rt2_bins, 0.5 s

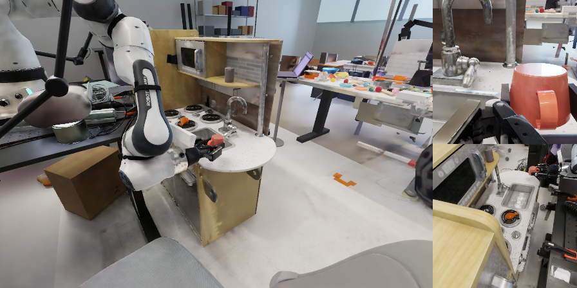R 532 -403 84, 98 21 -3, 21 -98 2, 56. Camera 186 -949 447, 46 74 -49, 85 -53 0

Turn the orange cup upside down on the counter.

0 128 128 128 128 128 128 211
